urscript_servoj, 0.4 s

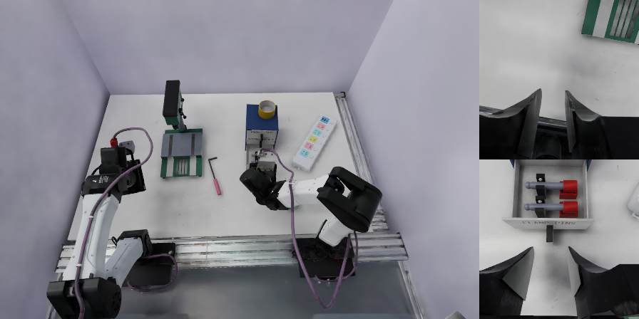R joints 54 91 32 10 47 38, 277 -109 50, 86 -6 -50, -6 -100 1, 46. L joints 3 48 45 -52 -4 -6, 198 325 152, 55 11 -83, 18 -98 -1, 33. Camera -184 -2 954, 51 -2 -86, -3 -100 1
servoj([0.9452, 1.5826, 0.5624, 0.1822, 0.8130, 0.6679]) # right
rq_move(121) # right
servoj([0.0547, 0.8435, 0.7785, -0.9161, -0.0777, -0.0986]) # left
rq_move(158) # left

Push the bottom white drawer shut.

servoj([0.8804, 1.6511, 0.5766, 0.2873, 0.7702, 0.6040]) # right
rq_move(155) # left
